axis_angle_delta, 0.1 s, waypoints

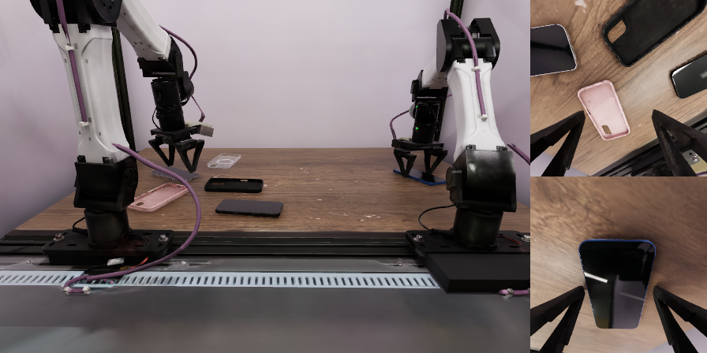R 421 -398 15, -4 2 -100, 39 -92 -4, 88. L 266 252 84, 6 -8 -99, -65 -76 2, 87. Camera -477 36 303, 95 1 -32, 1 -100 0

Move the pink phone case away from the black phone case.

right rotation: 0.36 -0.87 -0.32 0.1
left position: -1.7 3.4 -0.1; rotation: 0.35 0.20 0.91 13.5; gripper: 8.8
